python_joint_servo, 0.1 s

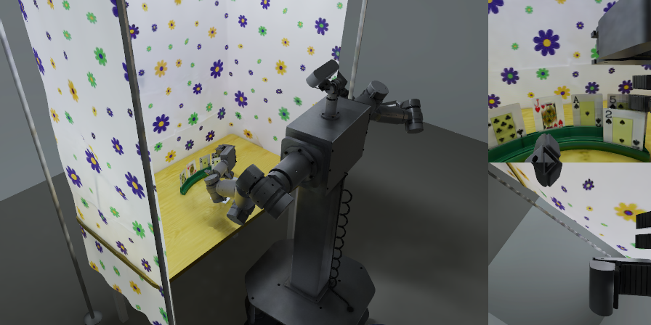R joints -157 40 -64 128 27 75 151, 339 -504 421, 94 -1 -33, -33 -1 -94, 124, tips -60 -29 152, -103 -169 146, -78 -189 142, -6 -90 64. L joints -115 -114 -103 39 -64 -58 17, 585 -28 119, 88 26 -39, 38 -89 26, 121, tips -61 49 146, -90 184 128, -69 211 123, -11 105 33. Camera -549 1265 1280, 49 -67 -56, -81 -59 0
right.servo_j([-2.736, 0.703, -1.121, 2.226, 0.466, 1.309, 2.634])
right.gripper.move(0.124)
right.move_thumb(-0.060, -0.029, 0.152)
right.move_index(-0.103, -0.169, 0.146)
right.move_middle(-0.078, -0.189, 0.142)
right.move_ring(-0.006, -0.090, 0.064)
left.servo_j([-2.001, -1.985, -1.800, 0.688, -1.120, -1.017, 0.298])
left.gripper.move(0.121)
left.move_thumb(-0.061, 0.049, 0.146)
left.move_index(-0.090, 0.184, 0.128)
left.move_middle(-0.069, 0.211, 0.123)
left.move_ring(-0.011, 0.105, 0.033)

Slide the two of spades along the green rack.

right.move_thumb(-0.060, -0.028, 0.152)
right.move_middle(-0.079, -0.190, 0.142)
left.servo_j([-2.013, -1.978, -1.815, 0.645, -1.133, -1.020, 0.345])
left.gripper.move(0.124)
left.move_thumb(-0.061, 0.050, 0.146)
left.move_index(-0.089, 0.183, 0.129)
left.move_middle(-0.068, 0.211, 0.123)
left.move_ring(-0.011, 0.105, 0.032)
